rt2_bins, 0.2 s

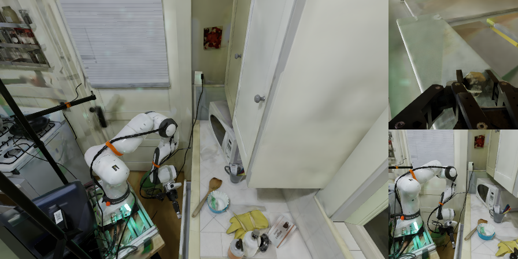R 254 -176 -163, -21 -91 -36, 24 31 -92, 32. Camera -10 -688 1025, 46 62 -63, 80 -60 0

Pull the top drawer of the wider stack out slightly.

0 113 140 127 130 128 125 255
